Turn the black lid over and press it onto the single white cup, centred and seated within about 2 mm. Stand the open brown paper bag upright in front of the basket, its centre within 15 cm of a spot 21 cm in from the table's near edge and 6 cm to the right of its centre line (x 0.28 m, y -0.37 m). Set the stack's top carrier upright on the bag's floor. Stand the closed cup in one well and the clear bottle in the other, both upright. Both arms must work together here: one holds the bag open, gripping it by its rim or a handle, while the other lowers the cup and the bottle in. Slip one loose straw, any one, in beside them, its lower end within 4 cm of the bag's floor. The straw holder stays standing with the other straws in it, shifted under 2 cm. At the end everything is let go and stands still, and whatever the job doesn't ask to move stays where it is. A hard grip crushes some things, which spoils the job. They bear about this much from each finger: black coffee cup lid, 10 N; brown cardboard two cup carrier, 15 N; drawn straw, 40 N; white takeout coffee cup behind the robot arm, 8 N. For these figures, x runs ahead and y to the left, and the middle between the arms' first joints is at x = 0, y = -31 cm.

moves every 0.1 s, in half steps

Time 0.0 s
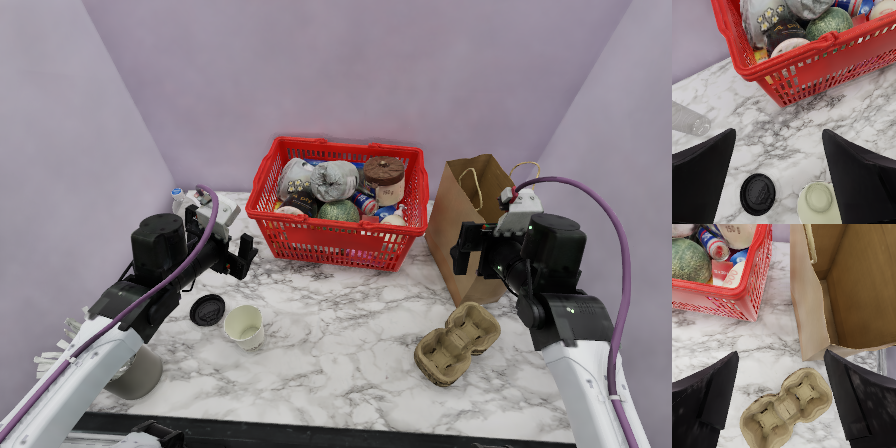C550 R575633352495544590600501505087 L454638362539534586588515454086

L487514500492486496460
L473530501483474493460
L462544501475462490460
L454554502470456487478
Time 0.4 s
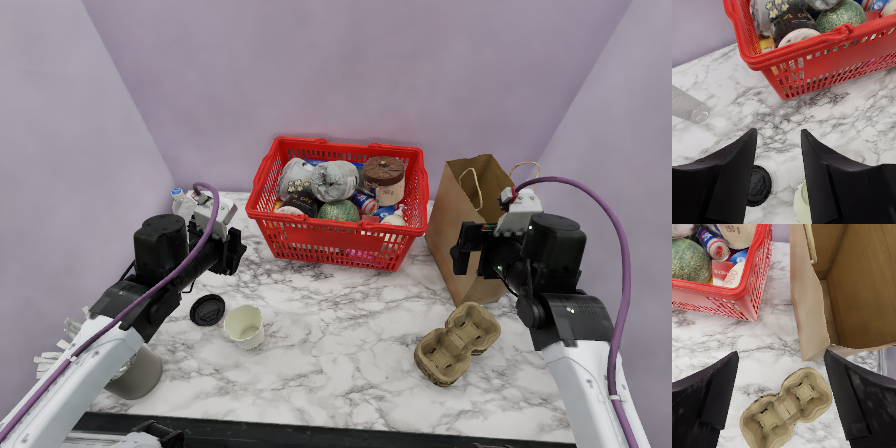C550 R575633352495544590600501505087 L452641362533537587591511460044

L454558502470452487483
L454558502470450487493
L455556499472450487500
L453554500473448489500
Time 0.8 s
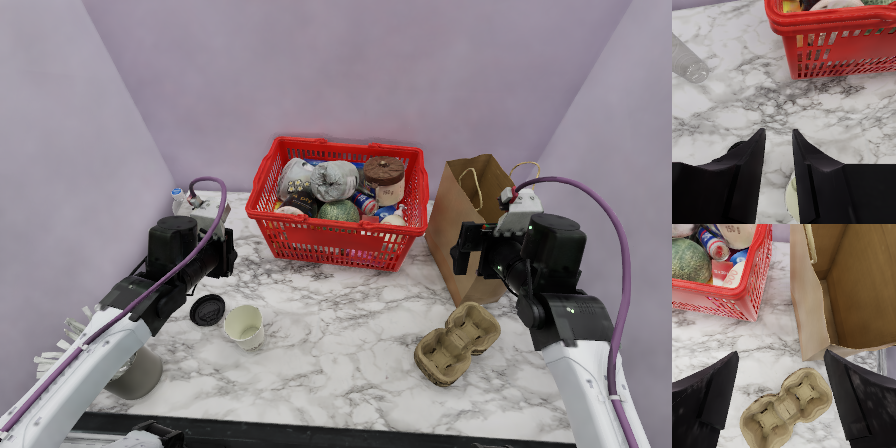C550 R575633352495544590600501505087 L446651362515550585598501482027

L454548497474448488500
L455546499475448490500
L455540499480448490500
L456534501482446492500
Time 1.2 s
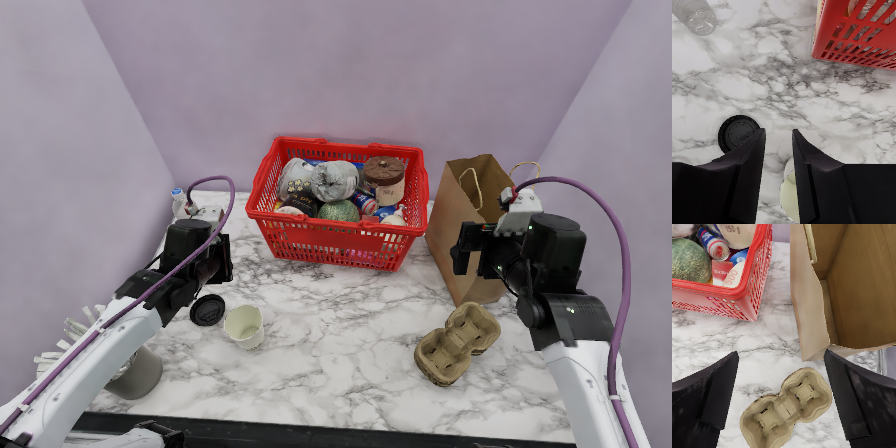C550 R575633352495544590600501505087 L441661361498563578600497505027

L456526503484444491500
L455524505487444492500
L457524509489444493500
L457526509489444493500
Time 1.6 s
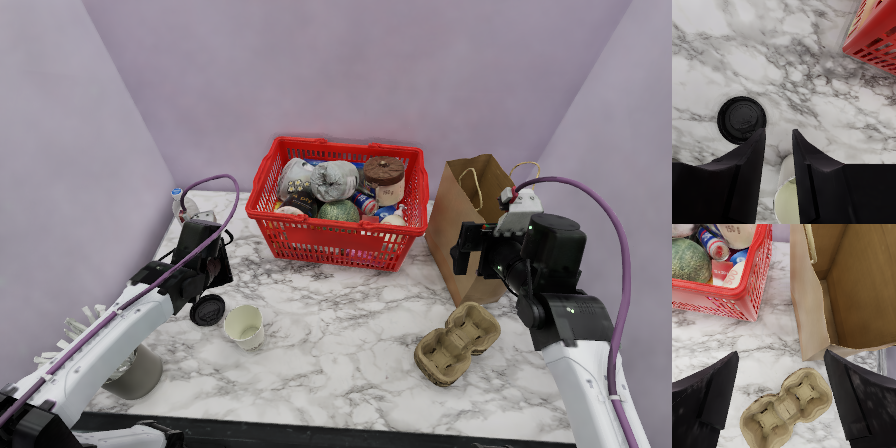C550 R575633352495544590600501505087 L436668360485570569597496525027

L460532514492446494500
L464536519494448496500
L467548516495454498500
L471552514497462499500
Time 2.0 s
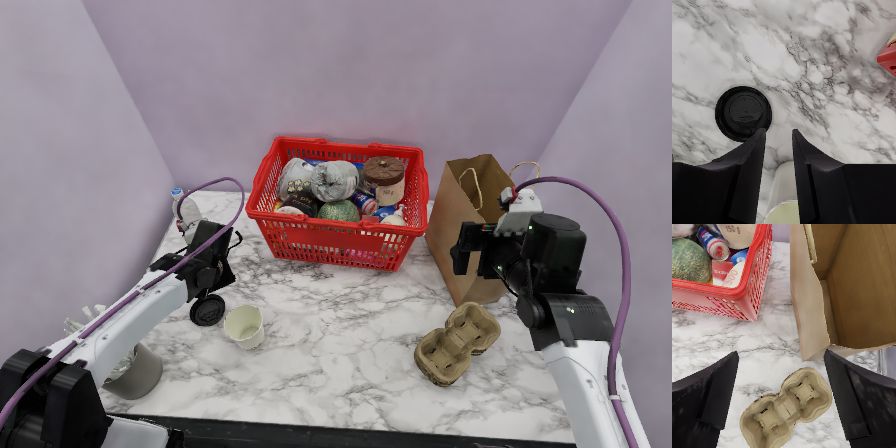C550 R575633352495544590600501505087 L432679361471577557588498548027

L475548513498470501500
L479532512501478502500
L480534505501484504500
L483532500501488504500
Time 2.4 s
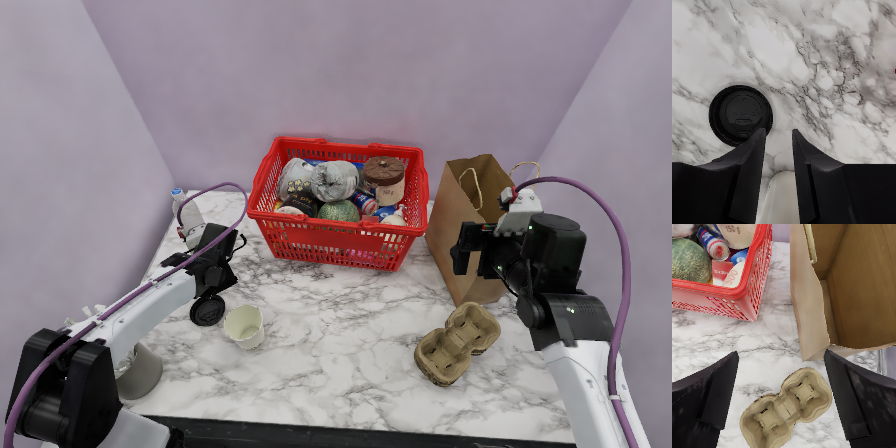C550 R575633352495544590600501505087 L431685362467578553584498555027

L482532498500490506500
L485530499500492506500
L486524503500492506500
L485520501501492504500
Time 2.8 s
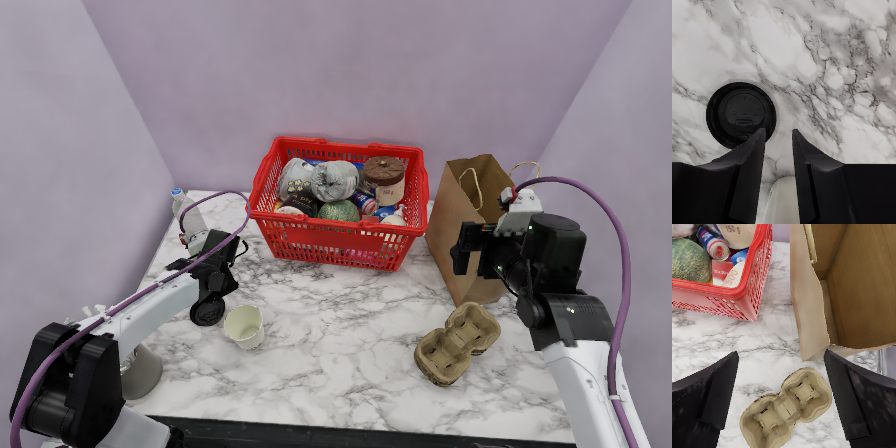C550 R575633352495544590600501505087 L431690361466579551583500556027

L486518503501492504500
L485518501501494504500
L485520501499494504500
L485516501499494504500
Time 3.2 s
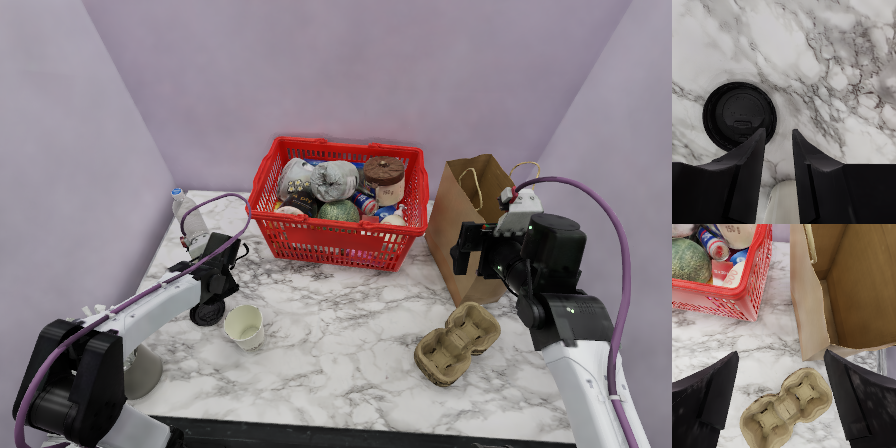C550 R575633352495544590600501505087 L430693360465579551583500556027

L487510500500494506500
L487504500502494506500
L487502500502494506500
L487502500501494504500
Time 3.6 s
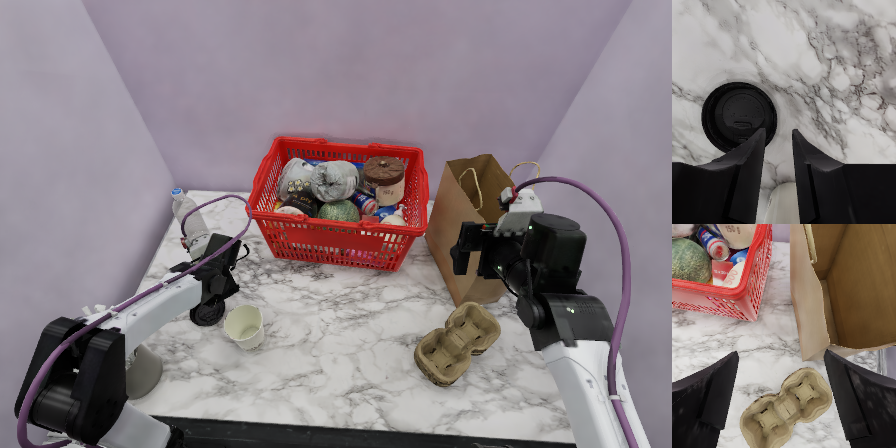C550 R575633352495544590600501505087 L430693361465579550582500557027

L488500502501494504500
L490500501501496504500
L492502501
L494502500
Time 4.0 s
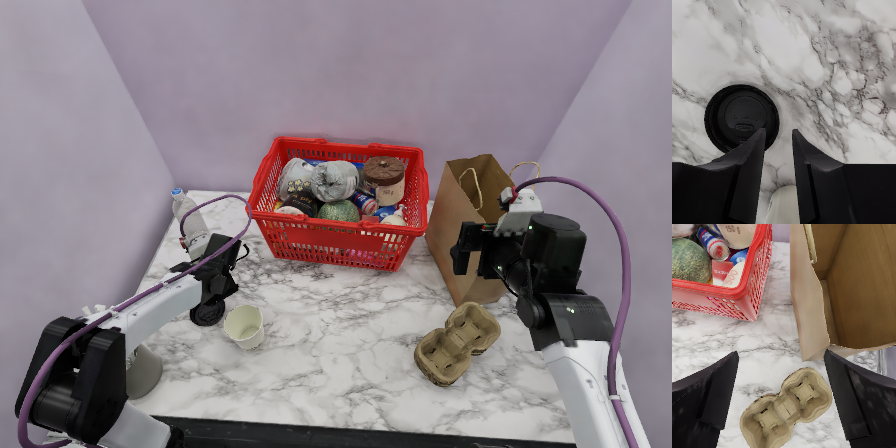C550 R575633352495544590600501505087 L429693361463578550581501558027

L496502499
hold
hold
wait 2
L501514504502500499500
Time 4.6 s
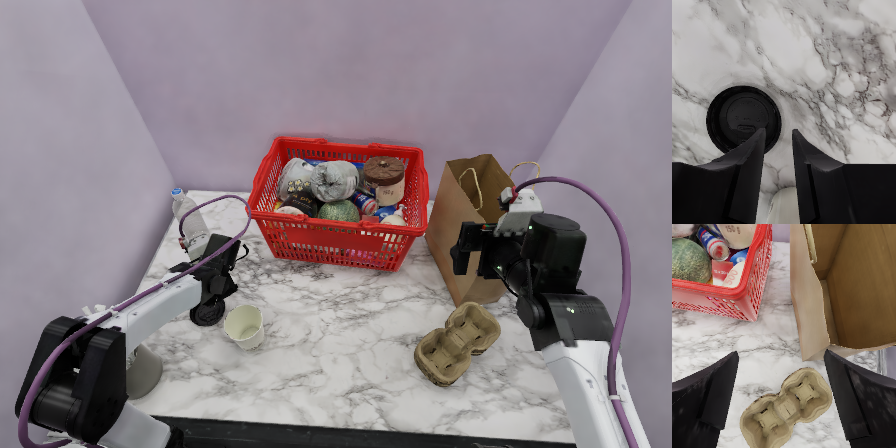C550 R575633352495544590600501505087 L429693361462578550581501559027

L501528508506500498500
L500538506
L500536506
L501524510
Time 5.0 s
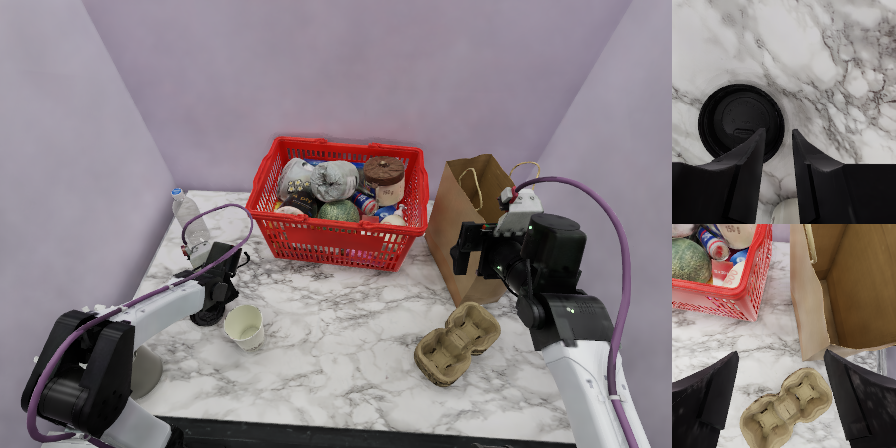C550 R575633352495544590600501505087 L428700360462578550581502559027

L503514509
L503512508504502499500
L501512502500502500500
L500514500
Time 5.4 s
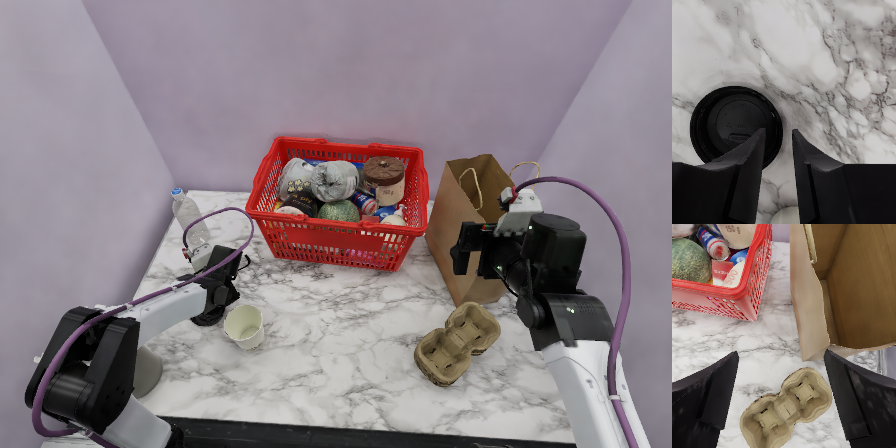C550 R575633352495544590600501505087 L428702360462577551581501559027

L501516497498502501500
L501512497
L502506499
hold
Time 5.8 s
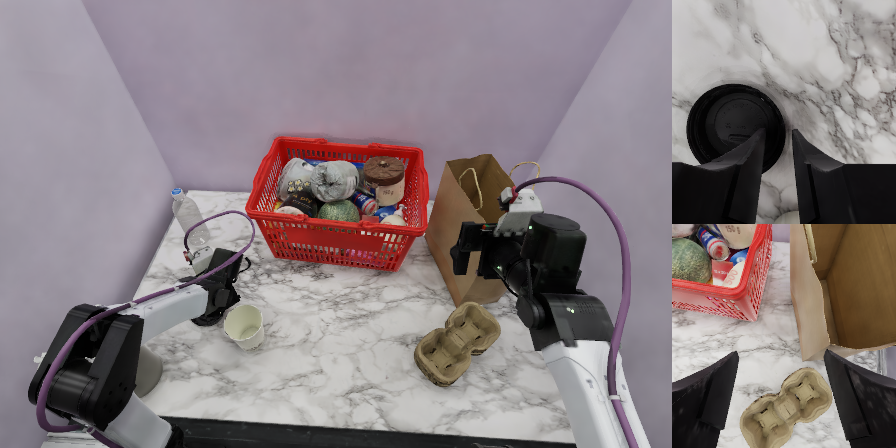C550 R575633352495544590600501505087 L428704360462578550581501559027

hold
hold
L501498502498502501495
L503498501498502501495
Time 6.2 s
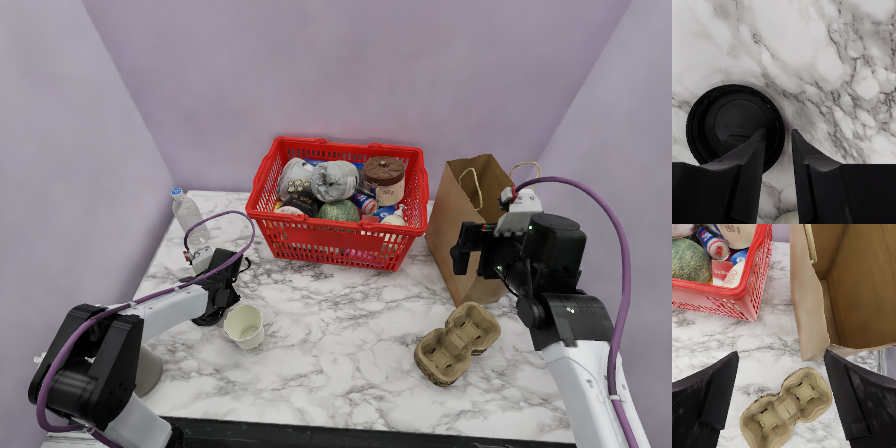C550 R575633352495544590600501505087 L428704360462578550581501559024

L501498502498500501494
L501498502498500501494
L501498502500500500494
L501496502500500500494
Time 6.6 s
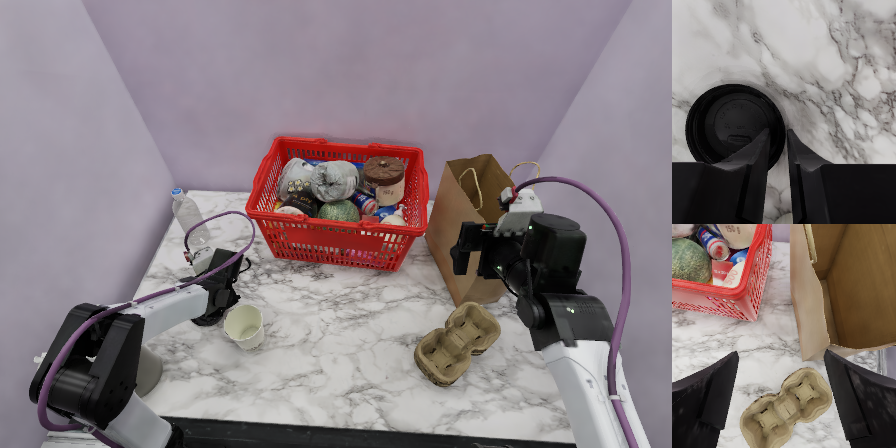C550 R575633352495544590600501505087 L428705360462578550581502559016

L501496502500500500494
L501496502500500500495
L501496504500500500495
L501494504
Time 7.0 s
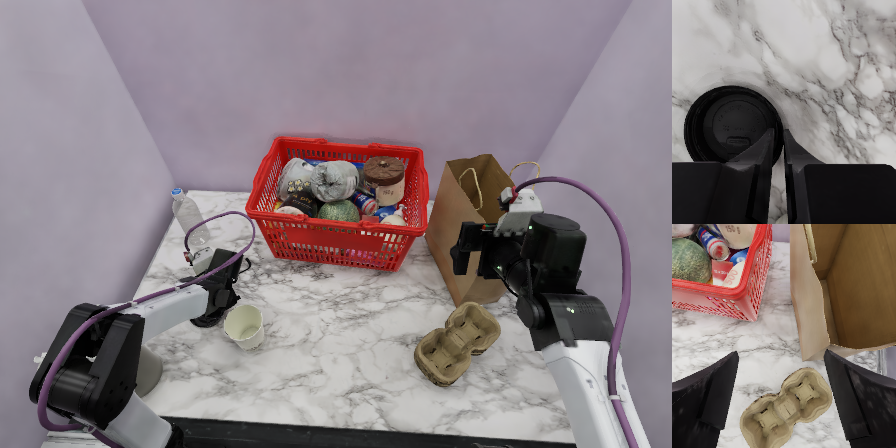C550 R575633352495544590600501505087 L428705359462578549581502559009

L502494506
L502496506
L501496504
hold
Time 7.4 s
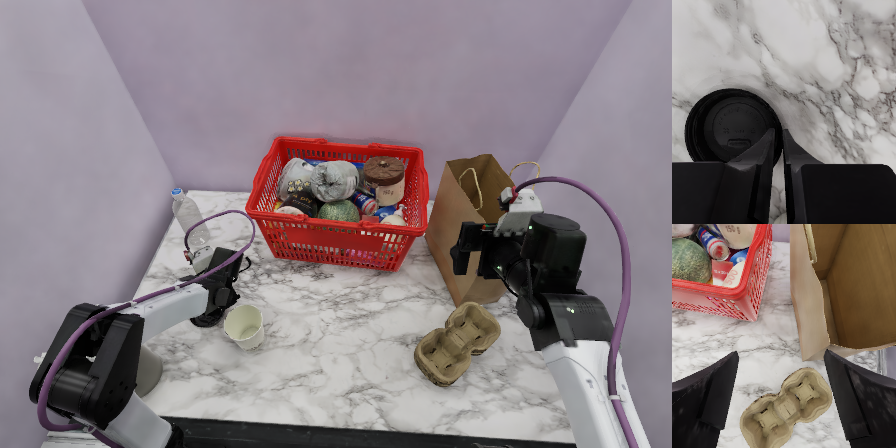C550 R575633352495544590600501505087 L428704360462578550581502559008

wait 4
R471490497514492497500 L502484495497502499500
R441480495528484494500 L505468490495502498500
R443478495528484496500 L505468490495502498500
R433460496537478497500 L510448499501504491500
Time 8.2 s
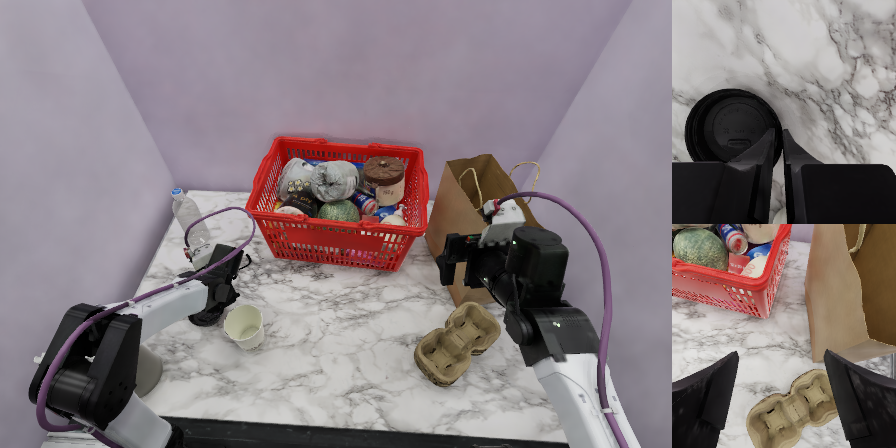C550 R568636350488542590599501513087 L428703359461579548581504559008

R433452503542476500500 L517430505508506487500
R440464504535478498500 L518434508510506486500
R433472503532474501500 L524424519518508479500
R431474503532470506500 L530424523522510473500
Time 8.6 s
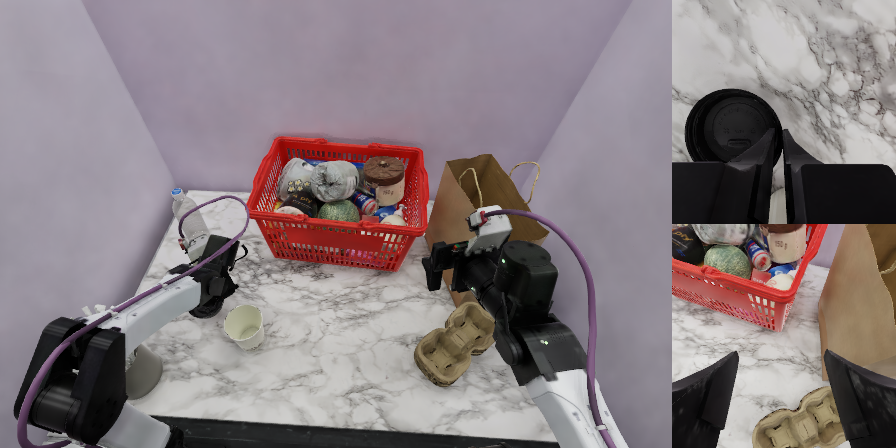C550 R559635350478529593597499523087 L430693362466578552582496558008

R434480500528470507500 L529434522520510474500
R423482498529460509500 L535426528529512468500
R415478499532456512500 L544422533533514463500
R405482496534448513500 L548422534540516456500
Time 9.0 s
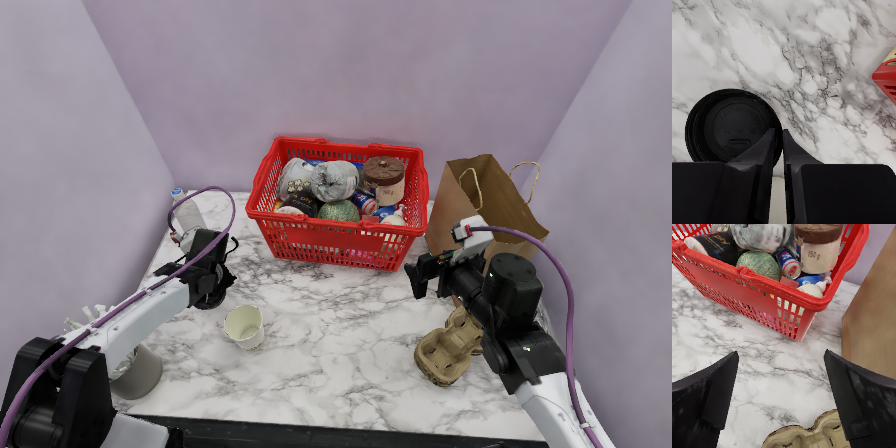C550 R551638350465523591593500536087 L432686364475576560582484555008

R398484494535444515500 L553422534543518453500
R400482493535442515500 L559428530542522451500
R401484495533442516500 L562440520538524451500
R402488492531440516500 L565448515535526449500
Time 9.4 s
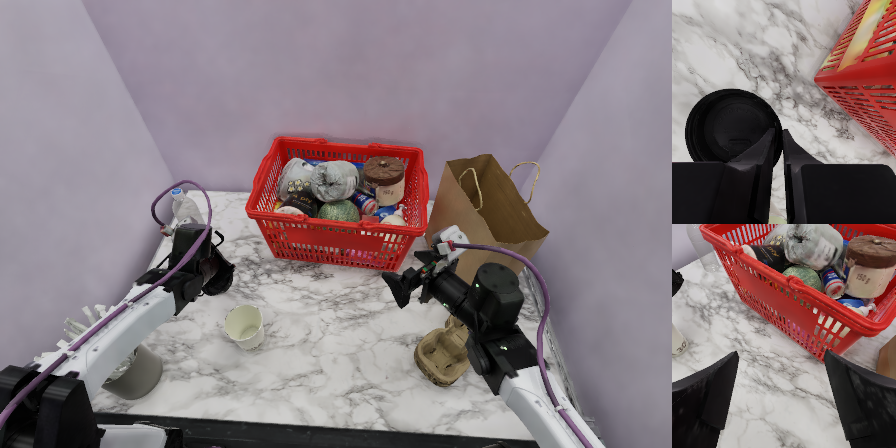C550 R539641349443512581582501558087 L438675369493567574580459544008

R403490490531440516500 L566446513535528449500
R404492485531442516500 L568442507534528447500
R405494483531442515500 L572436504534530447500
R405496485528444513500 L571434498532532446500
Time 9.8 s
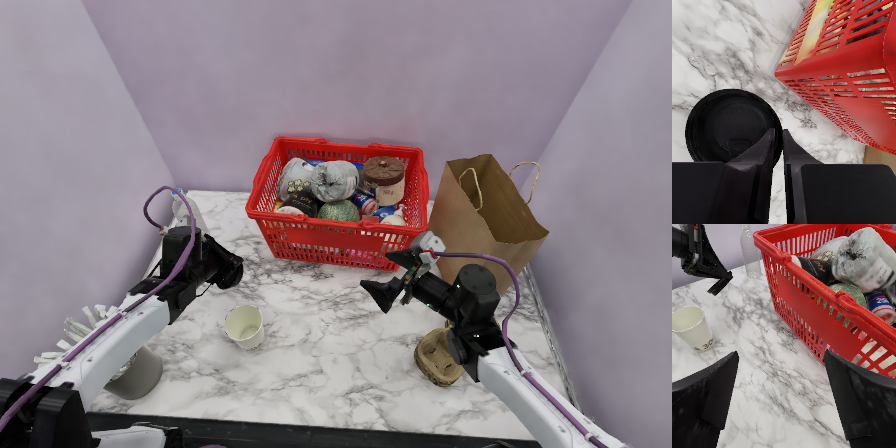C550 R524646350421501562562500579087 L446670371515556582572437530008

R408500486528444513500 L572434493530534447500
R407508490523450511500 L567440487525534451500
R407510495519456510500 L565444481522534454500
R425494497518466508500 L553450481519530464500
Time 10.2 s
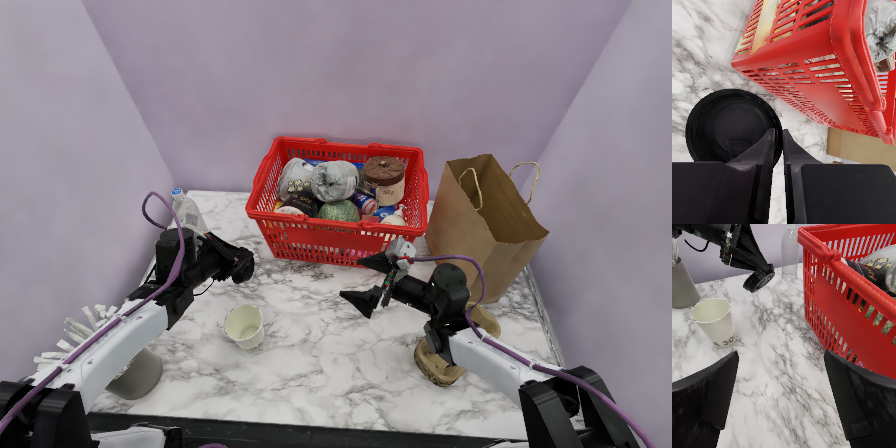C550 R512655349410497543543500590087 L453664371534544583560422517008

R424478506519472510500 L551452477518530466500
R419472512519476510500 L550450474516532467500
R420476514516478509500 L548456472515530469500
R417478512511482507500 L554450466515536465500
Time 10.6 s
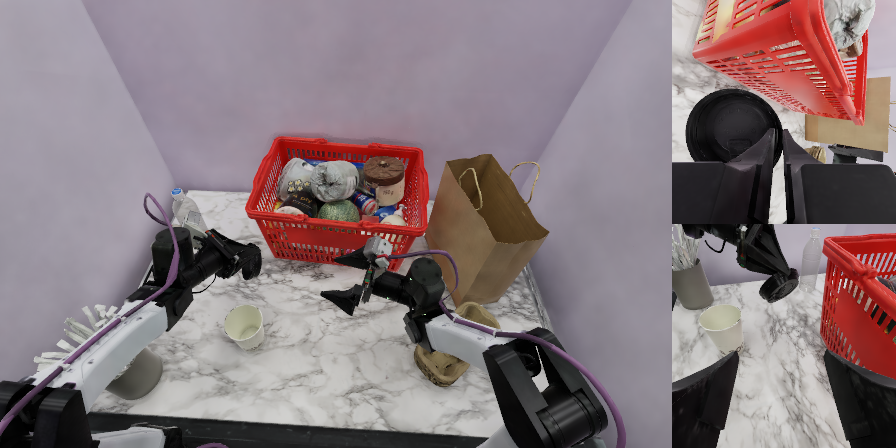C550 R501657351405494532532497595087 L458659370547535581551414508008

R419472512511486507500 L562444459516542460500
R439464509511490507500 L568442452515548459500
R462470507508494506500 L569444448513552459500
R486478507506500504500 L567452444510554462500
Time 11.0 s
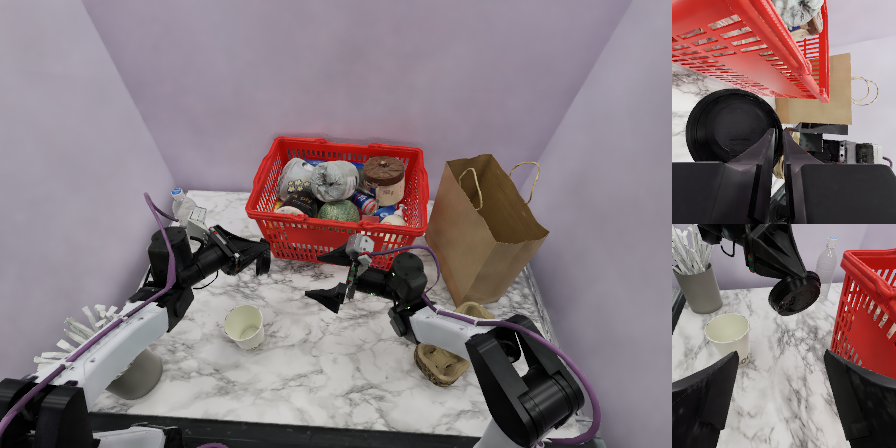C550 R493656351404492525526495597087 L466651367564521574535407496008

R491480510506502504500 L563460444508554468500
R491480510506502504500 L551470448506546475500
R491480510506502504500 L544474450505542479500
R493482509506502504500 L541476454506538481500
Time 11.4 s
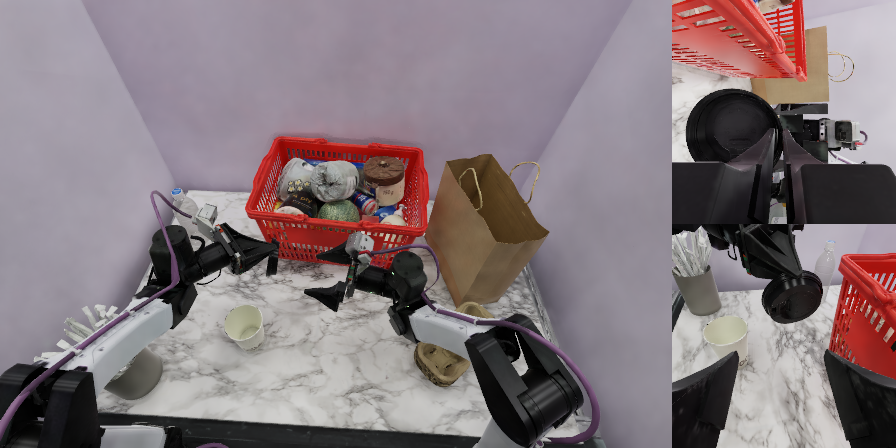C550 R492654352404491525526494596087 L471647364577512563523403491008

R494486506 L540478456505538483500
R496494501 L537480459504532486500
L533482461504530488500
L530478464507528489500
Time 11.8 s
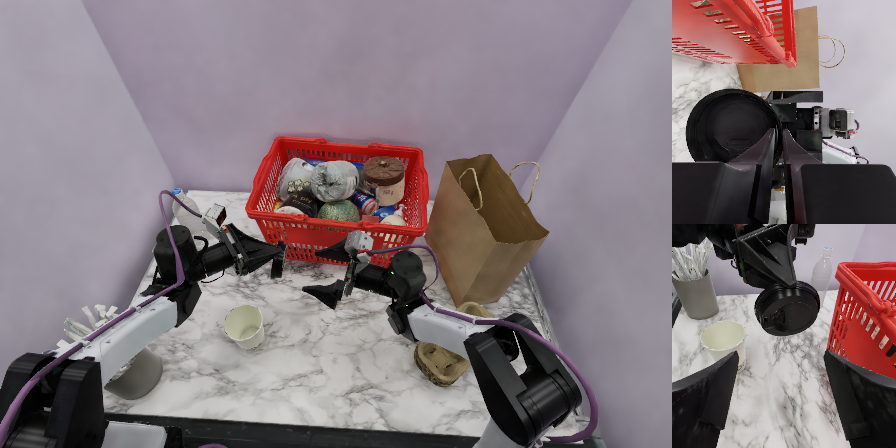C550 R492653352404489526527493596087 L474646362582509556517402491008

L530480466507530489500
L531480468505530490500
L529478468505528490500
L522476471508522493500
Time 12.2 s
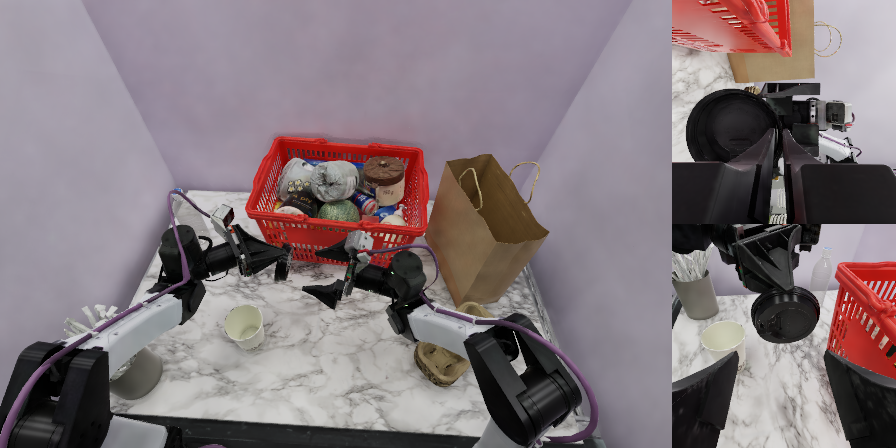C550 R492653352404489526527493596087 L477647360587507549513401491008

L517476475511518494500
L513478476509516497500
L512480479509514497500
L512482479509514497500
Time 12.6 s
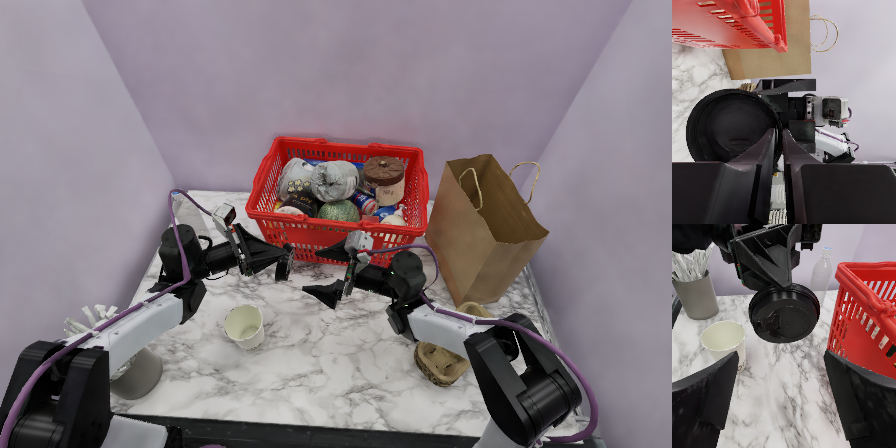C550 R492653352404489526527493596087 L478645359589505546511401489008

L510486481508512497500
L506490487506508498500
L502496493
hold
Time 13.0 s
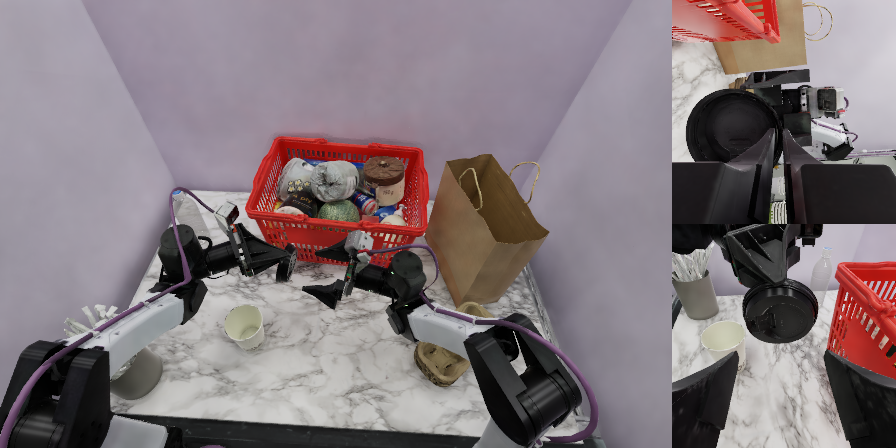C550 R492653352404489526527493596087 L479643357591502542509401486008

hold
hold
L499502503
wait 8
R484498503
R471496508497500499500
R467496510
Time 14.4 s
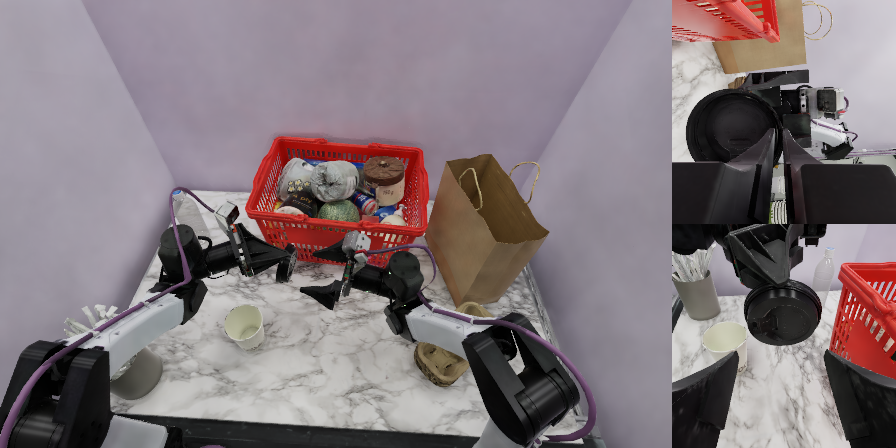C550 R490653352404489525526493596087 L479643357591502542509401486008

R467492514
R474494516
R476494517
R480494516
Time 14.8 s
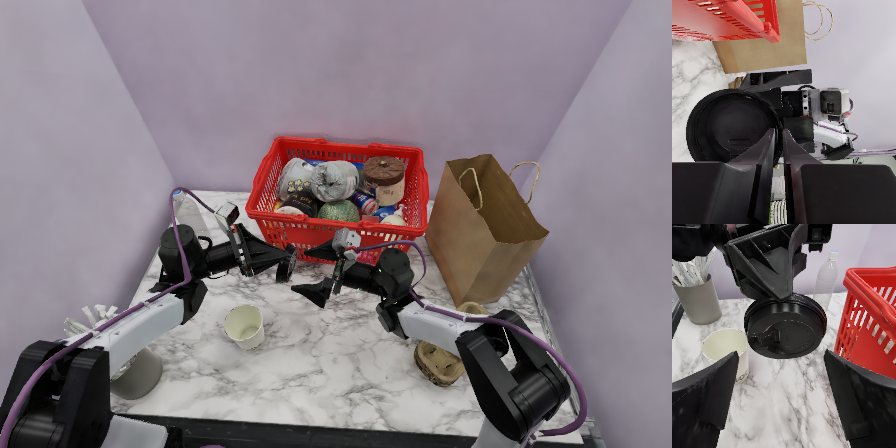C550 R485652353404489525525494597087 L479643357591502542509401486008

R481494513
R483492512503502501500
R481492511
R479492512
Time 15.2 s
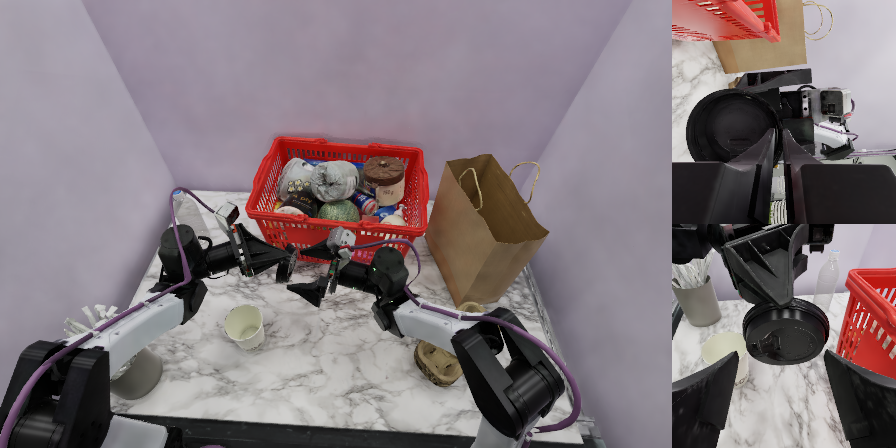C550 R483653353404490525525495597087 L479643357591502542509401486008

R484488510
R490486508
R494490508
R497490510
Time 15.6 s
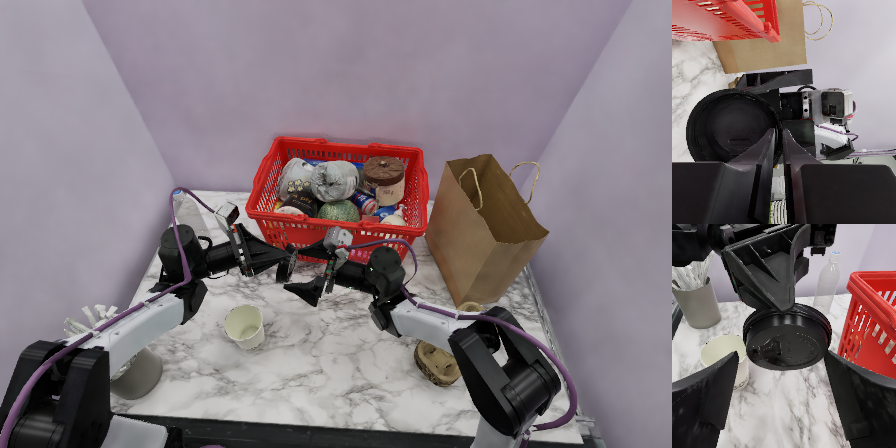C550 R482652353404489525525495597087 L479643357591502542509401486008

R497490510
R496490508
R498492507
R498498505
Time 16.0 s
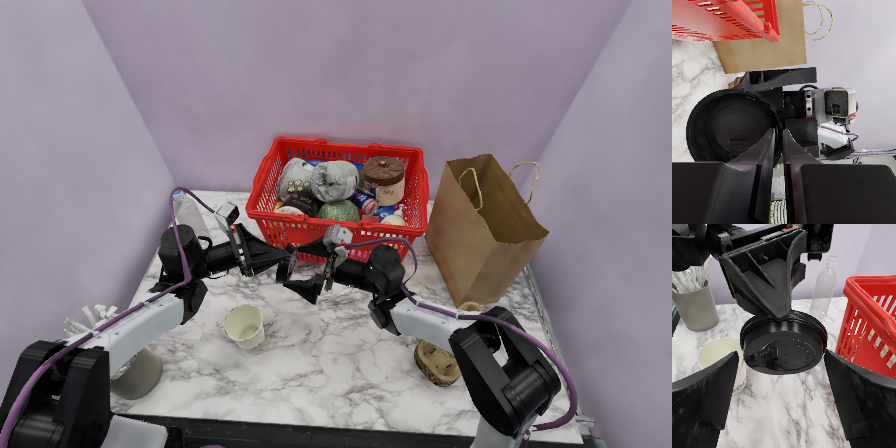C550 R481651354404488525526494596087 L479643357591502542509401486008

hold
hold
hold
hold
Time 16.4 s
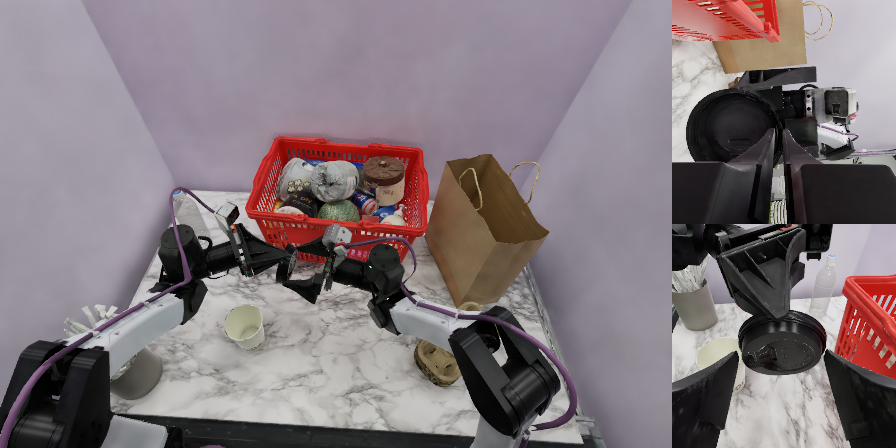C550 R481651354404489525526493596087 L479643357591502542509401486008

hold
R500500500500498500495
R500500500500498500495
R500500500500498500494
R501500497500498500494
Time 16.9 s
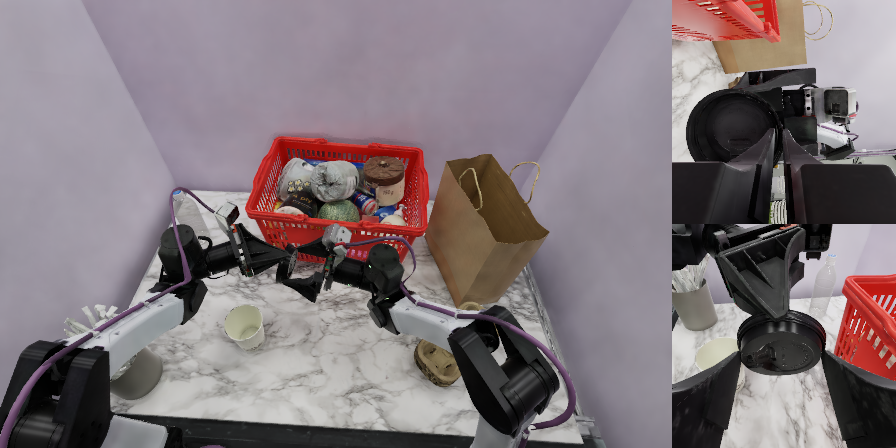C550 R481651355404489526526493596080 L479643357591502542509401486008

R501500497500498500494
R501500497500498500495
hold
hold
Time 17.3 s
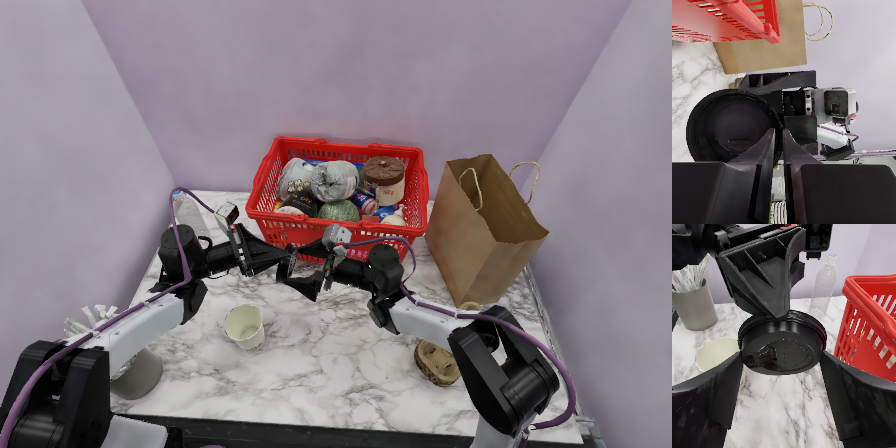C550 R481651355404489525526493596077 L479643357591502542509401486008

hold
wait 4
L500500500500500500523
L500500500500500500523
L500500500500500500517
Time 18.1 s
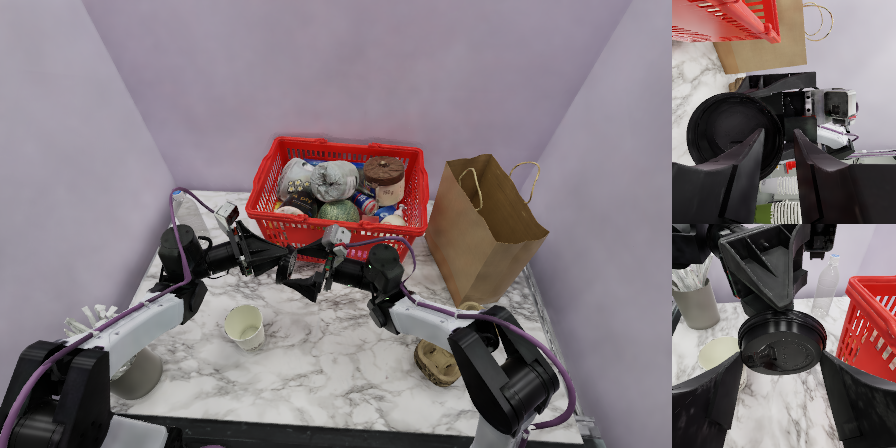C550 R481651354404489524525493597077 L479643357591502542509401486030

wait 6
R499494498503500501500
R499490492503496503500
R521506486502496499500
R545520482498496494500
R563542475493498486500
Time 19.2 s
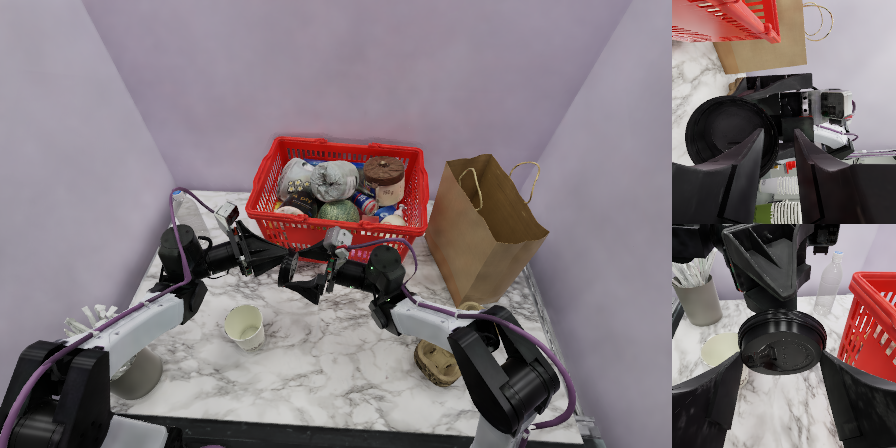C550 R483654353403491523524494597077 L479643357591502542509401486030

R577550473489502481500
R576540469490504478500
R569540456490504472500
R567552449485504463500
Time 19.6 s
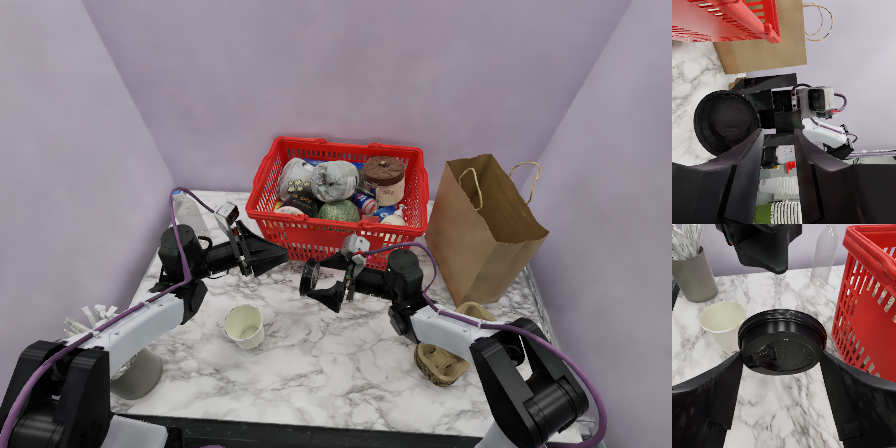C550 R493660352404500527527497596077 L479643357591502542509401486030

R548548455487502469500
R540552452485502463500
R534560447483504457500
R534564441480504450500
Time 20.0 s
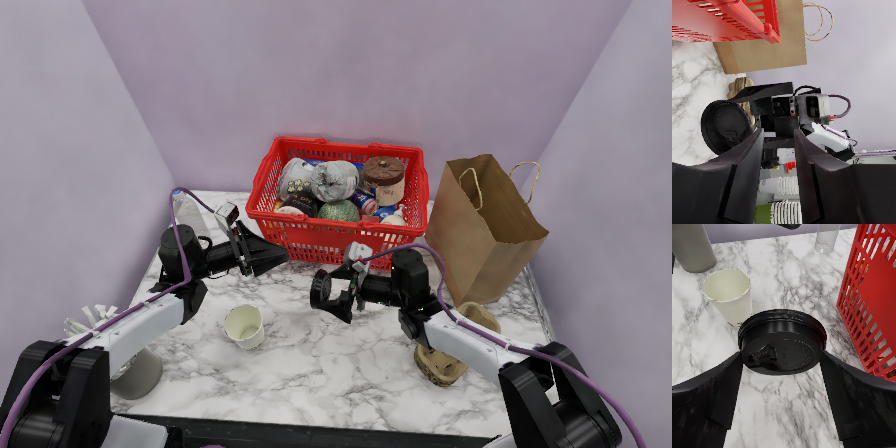C550 R499664347406516528529498596077 L479643357591502542509401486030

R534558439483504447500
R523552439485500446500
R518546443485500446500
R519540446487500445500
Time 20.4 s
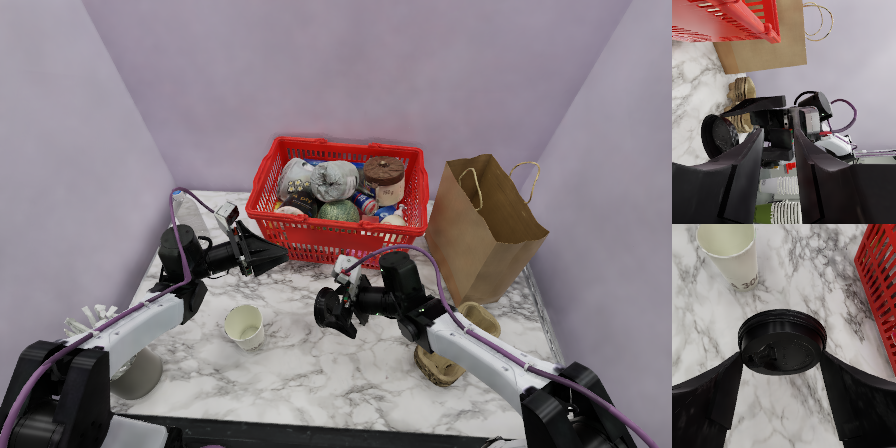C550 R502673339414544528530499595077 L479643357591502542509401486030

R521536446487500445500
R523532445488498447500
R523528445488498447500
R525530446486498448500
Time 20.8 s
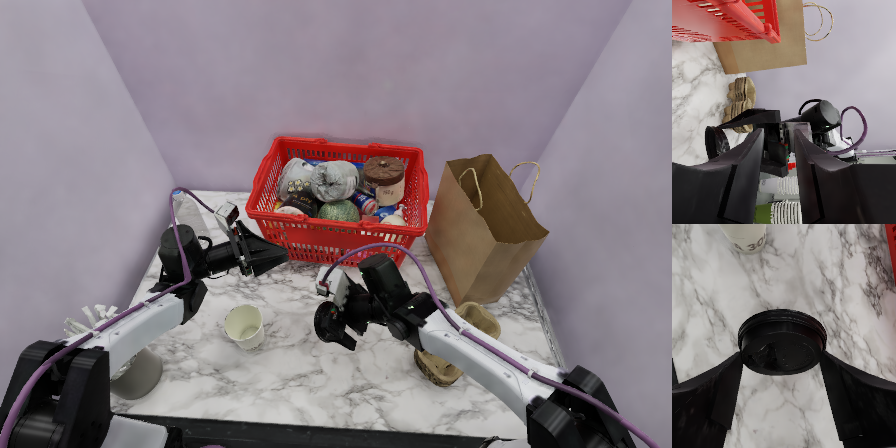C550 R503677333427564524529497596077 L479643357591502542509401486030

R525534446485498446500
R525540446482498445500
R527546446480498443500
R527542446480498443500
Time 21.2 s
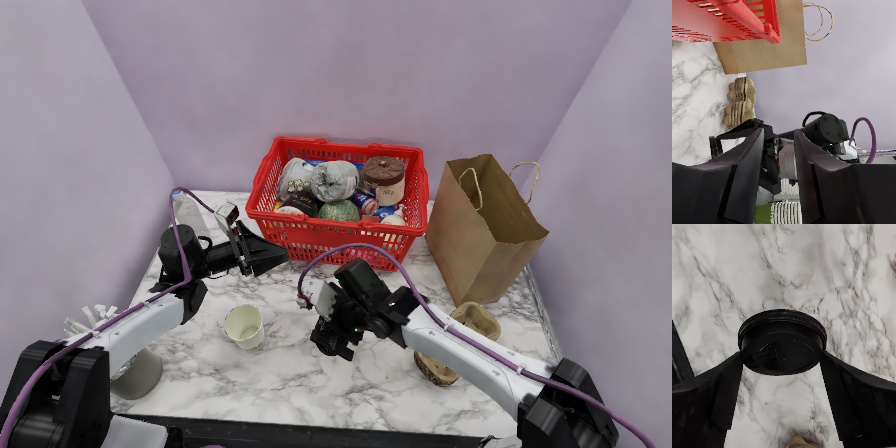C550 R504681327444581519527496596077 L479643357591502542509401486030

R528538448482498443500
R528534448482498443500
R530532447482498443500
R530532447481500445500
